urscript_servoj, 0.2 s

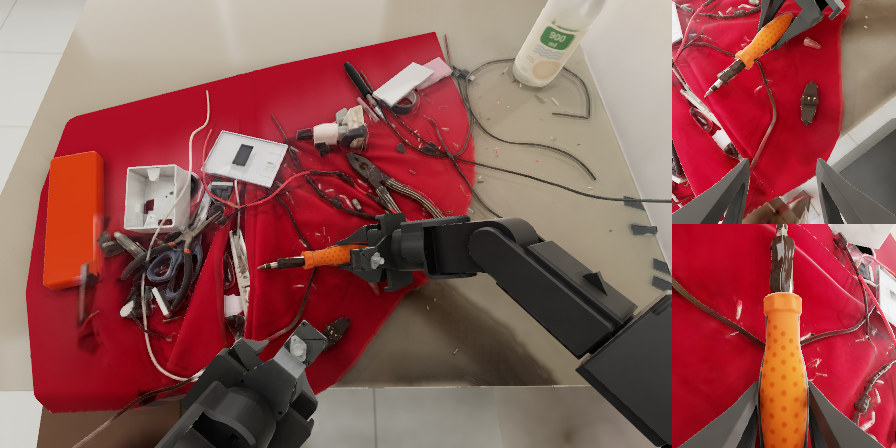R joints -55 -5 59 -32 12 45 -13, 553 136 32, 17 78 -60, 90 12 41, 32. L joints 17 -47 -32 119 38 3 -68, 388 218 133, 54 -22 -81, -60 -78 -19, 47. Camera 347 174 568, 43 -4 -90, -2 -100 4
servoj([-0.9621, -0.0799, 1.0277, -0.5643, 0.2102, 0.7785, -0.2195]) # right
rq_move(175) # right
servoj([0.2881, -0.8256, -0.5654, 2.0825, 0.6625, 0.0550, -1.1862]) # left
rq_move(134) # left

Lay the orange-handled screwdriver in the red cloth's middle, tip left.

servoj([-0.9717, -0.1087, 1.0500, -0.5135, 0.2305, 0.7701, -0.2565]) # right
rq_move(255) # right
rq_move(132) # left
